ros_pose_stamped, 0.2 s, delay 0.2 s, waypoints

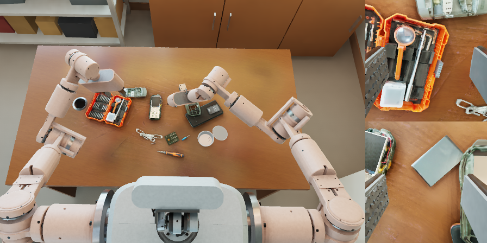R 533 9 85, 34 29 -89, 29 -94 -19, 56. L 546 278 108, 8 -23 -97, -3 -97 23, 63. Camera -28 -7 1246, 37 0 -93, 1 -100 1
right_pose: {position: {x: 0.5327, y: 0.0093, z: 0.0854}, orientation: {x: -0.965, y: -0.128, z: -0.193, w: 0.124}}
right_gripper: {position: 0.0560}
left_pose: {position: {x: 0.5460, y: 0.2785, z: 0.1077}, orientation: {x: 0.992, y: -0.009, z: 0.043, w: 0.115}}
left_gripper: {position: 0.0627}

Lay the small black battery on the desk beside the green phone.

right_pose: {position: {x: 0.5268, y: -0.0938, z: 0.0875}, orientation: {x: -0.966, y: -0.161, z: -0.185, w: 0.087}}
right_gripper: {position: 0.0706}
left_pose: {position: {x: 0.5349, y: 0.3340, z: 0.1205}, orientation: {x: 0.998, y: -0.012, z: 0.067, w: 0.013}}
left_gripper: {position: 0.0820}
